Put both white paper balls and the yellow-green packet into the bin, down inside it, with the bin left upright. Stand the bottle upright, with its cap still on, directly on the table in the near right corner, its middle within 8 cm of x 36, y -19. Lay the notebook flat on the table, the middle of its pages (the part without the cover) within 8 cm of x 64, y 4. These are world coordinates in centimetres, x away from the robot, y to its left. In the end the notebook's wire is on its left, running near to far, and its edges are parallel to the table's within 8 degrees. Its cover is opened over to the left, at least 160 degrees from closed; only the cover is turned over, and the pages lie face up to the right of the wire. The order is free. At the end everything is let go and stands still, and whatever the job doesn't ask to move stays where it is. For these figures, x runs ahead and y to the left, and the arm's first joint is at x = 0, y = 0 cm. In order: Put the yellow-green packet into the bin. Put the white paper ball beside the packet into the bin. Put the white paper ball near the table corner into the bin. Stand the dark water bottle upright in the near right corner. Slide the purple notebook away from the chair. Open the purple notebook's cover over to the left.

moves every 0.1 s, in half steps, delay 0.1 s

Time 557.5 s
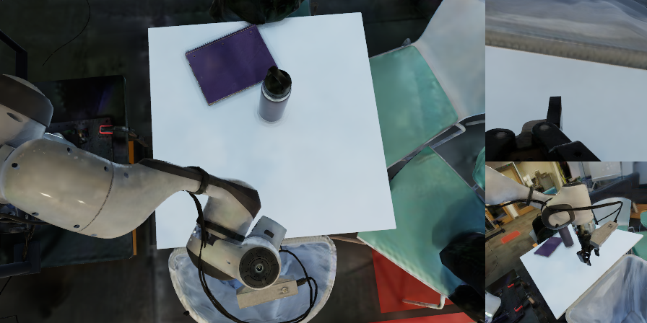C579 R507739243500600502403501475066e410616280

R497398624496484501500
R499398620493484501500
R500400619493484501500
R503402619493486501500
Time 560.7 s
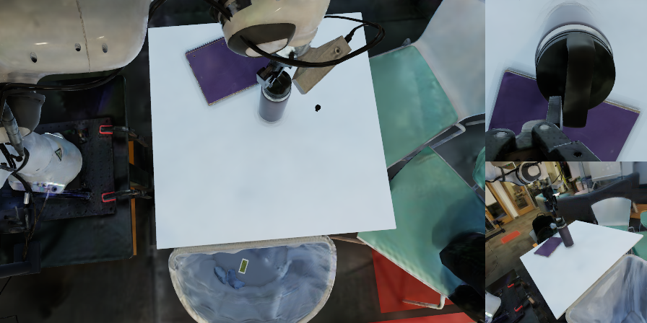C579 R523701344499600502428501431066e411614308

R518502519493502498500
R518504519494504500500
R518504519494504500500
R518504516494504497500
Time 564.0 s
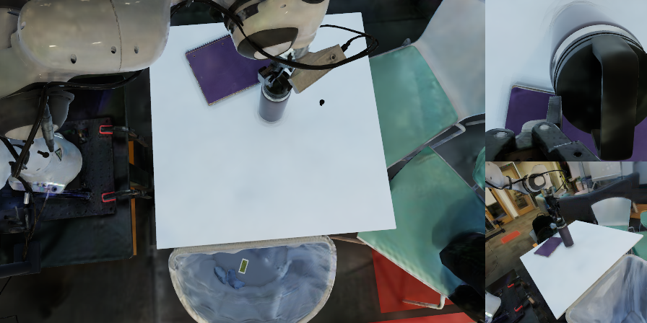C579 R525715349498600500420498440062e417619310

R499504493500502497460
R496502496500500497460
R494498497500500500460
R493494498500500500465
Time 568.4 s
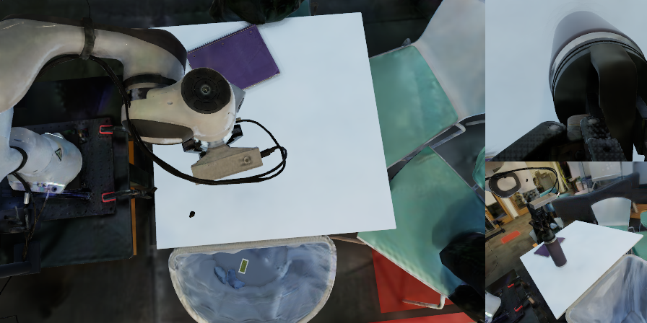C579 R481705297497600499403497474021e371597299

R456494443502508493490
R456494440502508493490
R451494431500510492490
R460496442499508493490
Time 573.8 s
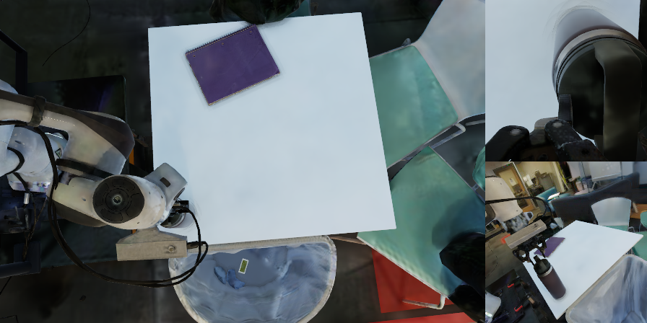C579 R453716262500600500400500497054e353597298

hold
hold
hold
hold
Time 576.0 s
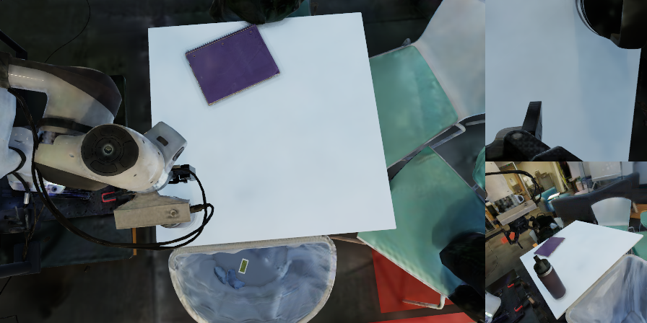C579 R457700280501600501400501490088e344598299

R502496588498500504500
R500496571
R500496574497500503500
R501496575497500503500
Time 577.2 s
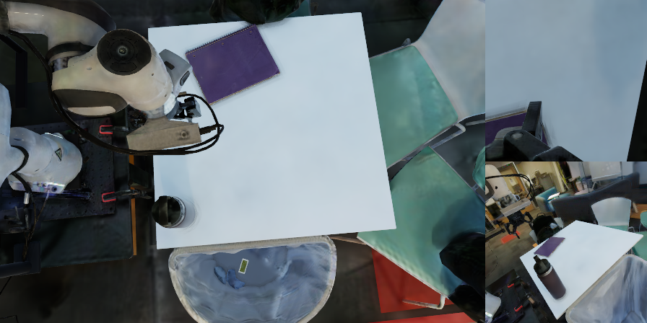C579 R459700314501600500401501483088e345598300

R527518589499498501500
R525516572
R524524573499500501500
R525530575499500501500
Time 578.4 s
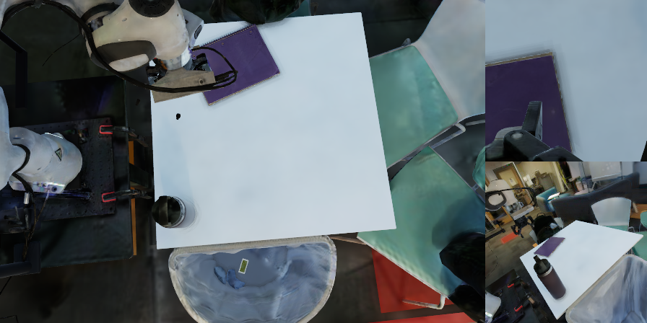C579 R463715345500600501403500476088e364597305

R526552582
R523542566
R524546568496498501500
R527550571497496500500
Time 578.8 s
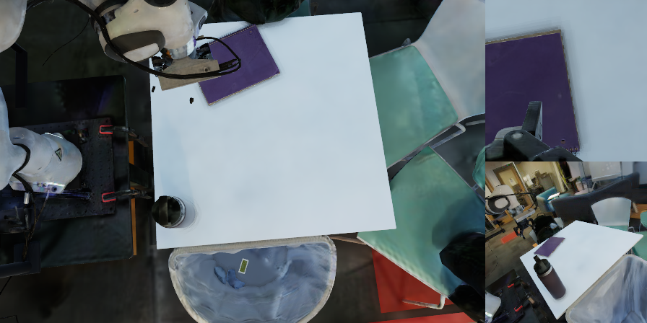C579 R464721355499600501404500474088e372598307

R528554580
R523546566
R524548570497498500500
R525550575497496500500
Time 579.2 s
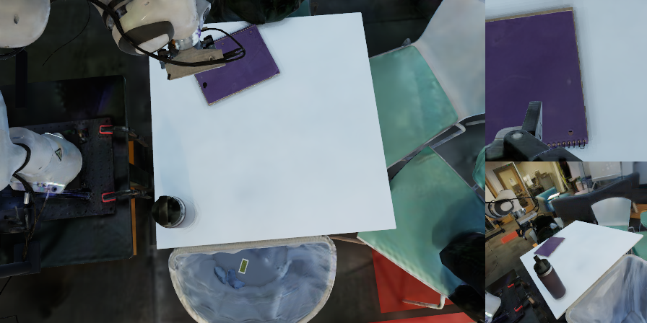C579 R466728364499600501404500471088e381600310

R526554585
R521546570
R522548575497498500500
R524552576497496500500
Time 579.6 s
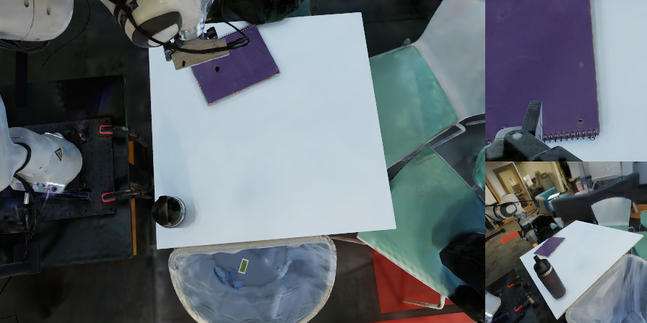C579 R467735373499600501405499469088e390603314

R526556585
R522546572
R522550575500498500500
R525552578499496499500
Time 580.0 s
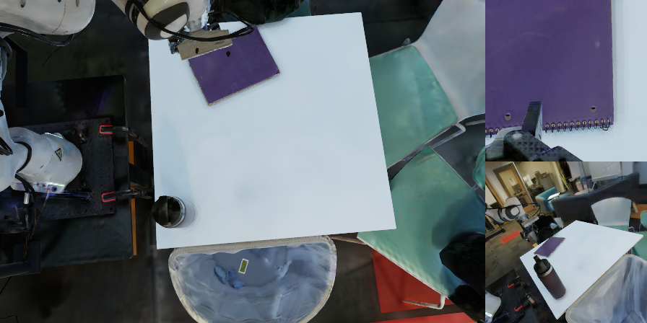C579 R468741382499600500406499466088e398608318

R526558585
R522548572
R524552573499498499500
R528554575
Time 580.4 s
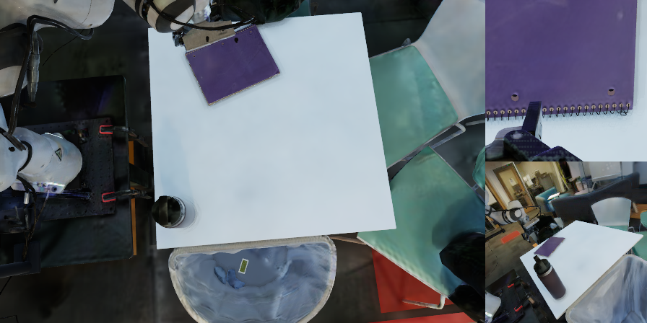C579 R469748392499600500407499463088e405613323

R530558583499496499500
R527548568
R525552572
R528554575499498499500
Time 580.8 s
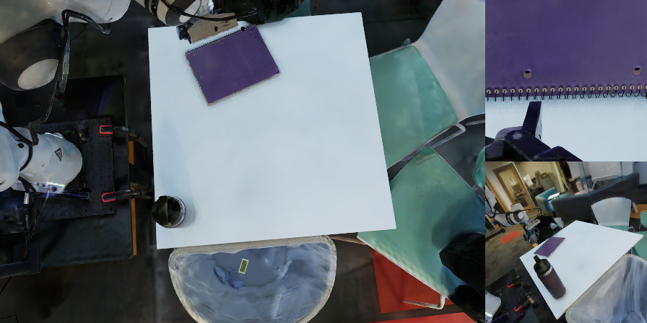C579 R471755402498600500408499461088e410620329

R529560582
R524550568
R523560563497498497500
R523566560
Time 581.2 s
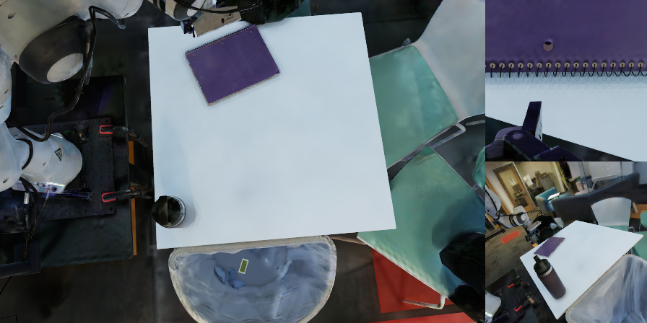C579 R472762411498600501409499458088e415627335

R523570560
R522560553497500497500
R520560536
R519554523
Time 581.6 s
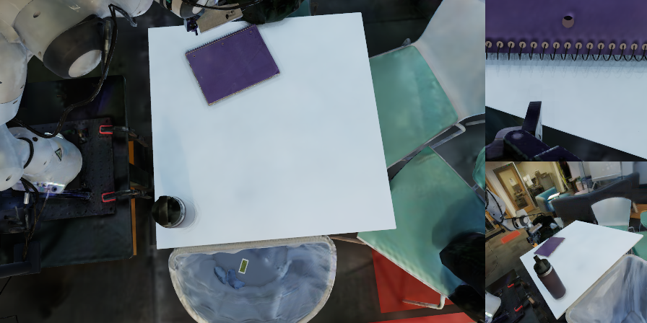C579 R473770418498600501410499457088e418635339

R518550514
R518544511
R515538511
R514528512
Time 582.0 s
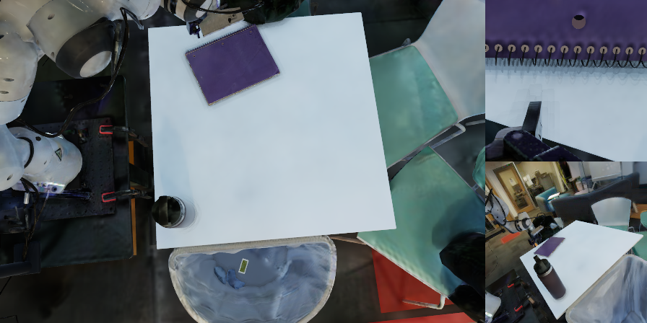C579 R474776418498600500410498456088e420639342

R512524510
R511522509
R512524508
R511526506
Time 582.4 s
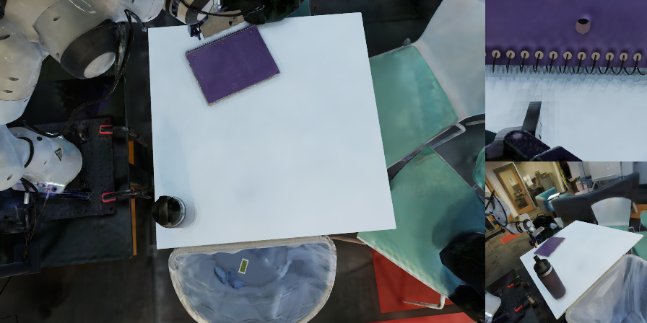C579 R474779418498600500410498456088e420641342

R512524508
R511518509
R511512509
R511508509
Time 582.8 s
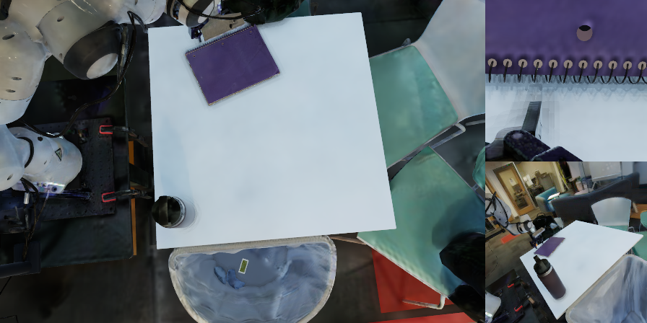C579 R474781417498600500410498456088e421643343

R511506509
R508506509
R505506506
R503504503
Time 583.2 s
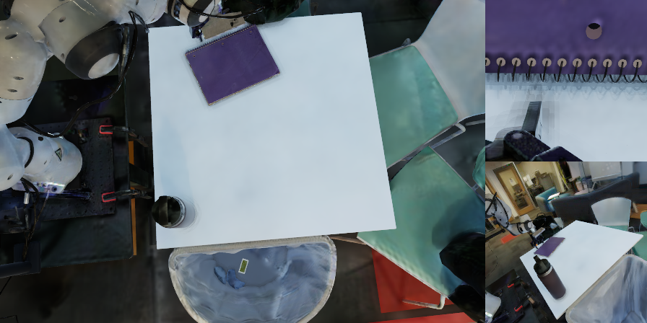C579 R475782419500600500409500458088e421644343

hold
hold
hold
hold
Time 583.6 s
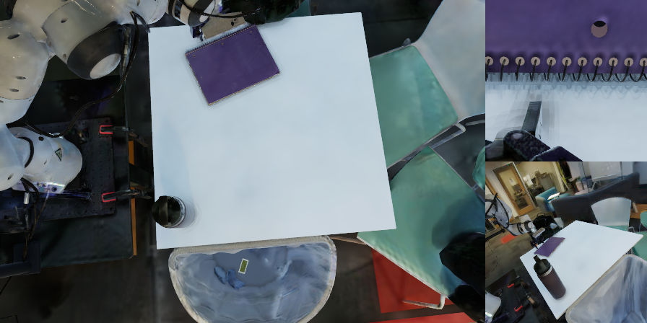C579 R476782419500600500409500458088e422644343

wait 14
R503498489
R508498479
R517498465499502501500
R520498454
R531496439500506503500
R537496425500508503500
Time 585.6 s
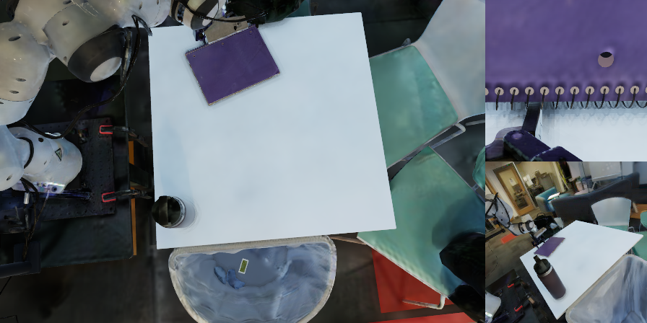C579 R480782414500600499408500460088e423644341

R542496416501510501500
R544496411501510501500
R541496411501510501500
R538496417501510501500
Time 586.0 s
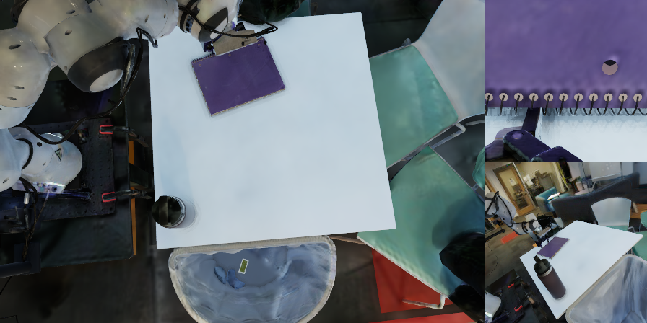C579 R488782402500600498406500466088e425643336

R535498417504512502500
R533496418504512502500
R533496418504512502500
R533496415504512502500
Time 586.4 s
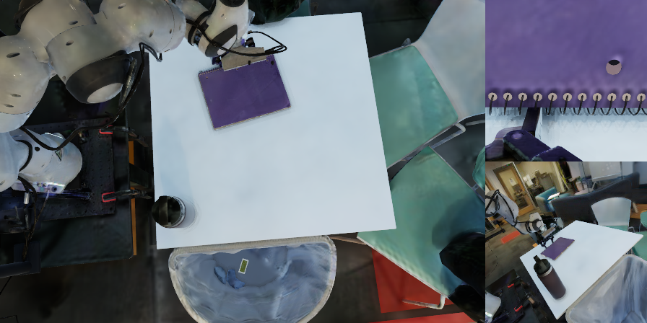C579 R495782389500600498404499473088e428642330

R533496415504512502500
R532496416504512502500
R533496418504510502500
R531496418504510502500
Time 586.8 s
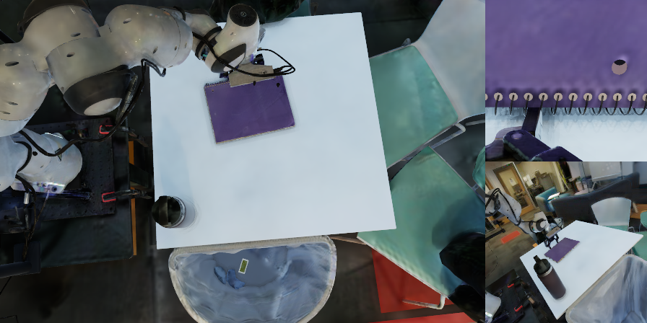C579 R502782376500600498402499480088e429641325

R531498418504512502500
R531496418504512499500
R529496416504512499500
R526498416504510499500
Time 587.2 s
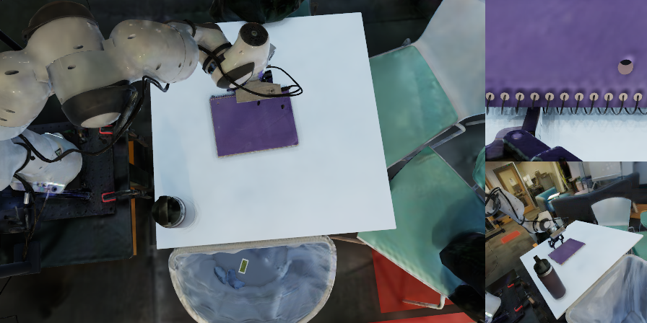C579 R508782363500600498401499487088e431641319

R515496443504506502500
R512496448504504502500
R509494457506504500500
R508494458
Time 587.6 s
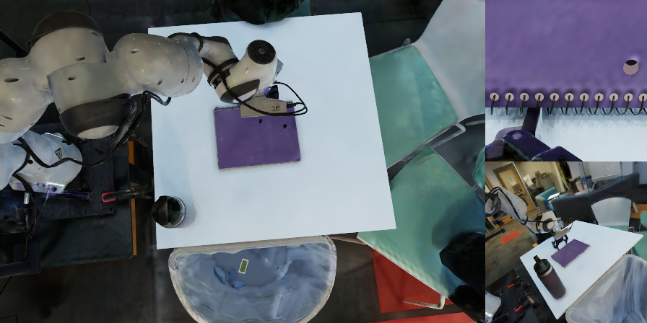C579 R511782353499600498400499491088e432641315

R504494466
R503496468
R500496473
R500496476
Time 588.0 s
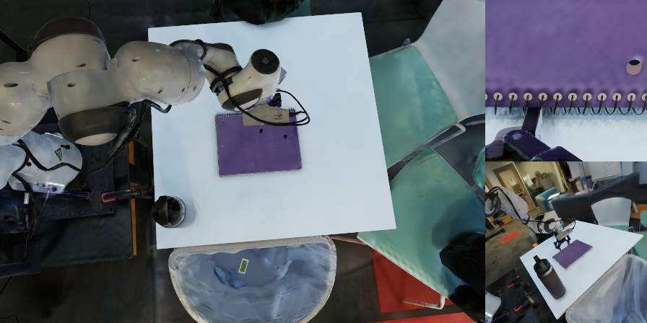C579 R513782348499600498400499492088e432640313

R498496477
R498496480
R498494480
R498494480
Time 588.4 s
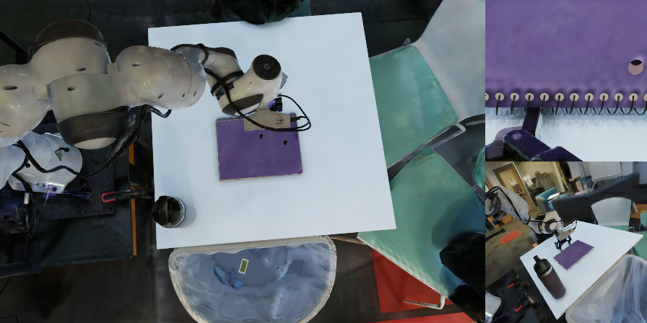C579 R514782344499600498400499492088e432640311

R498494483
R496496490
R495496494
R494496500
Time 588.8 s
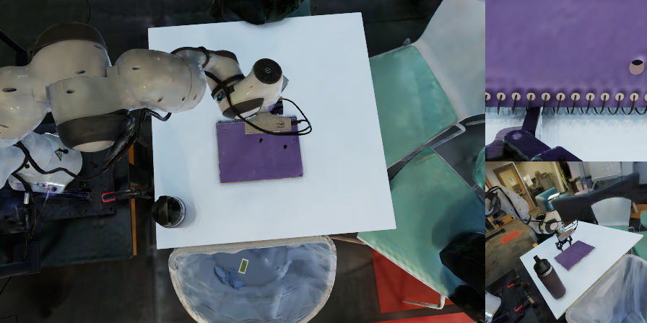C579 R514782342499600498400499492088e432640310

R494496500
R494496500
R494496500
R496496498
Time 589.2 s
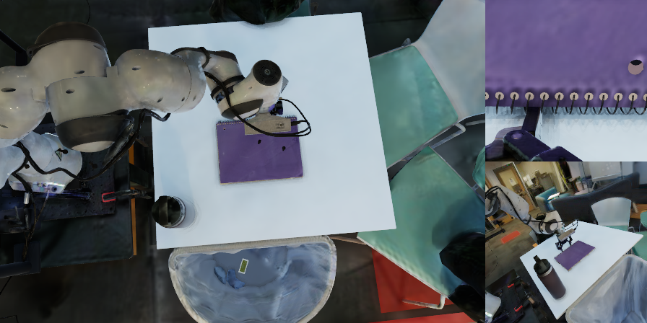C579 R514782342499600500400499492088e432640310

R497496500
hold
hold
hold
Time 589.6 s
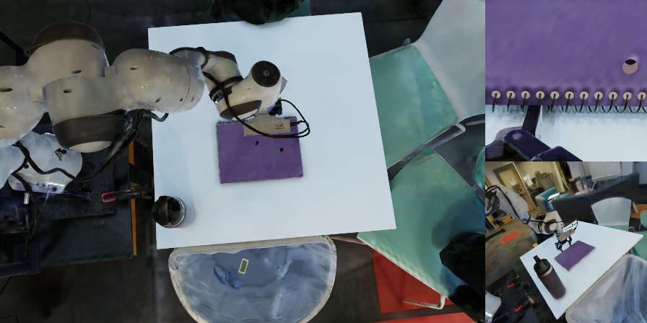C579 R513782342499600500400499491088e432638310

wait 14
R502482509
R501462516
R501434501500510503460
R499412482501518507460
R495424456501532516460
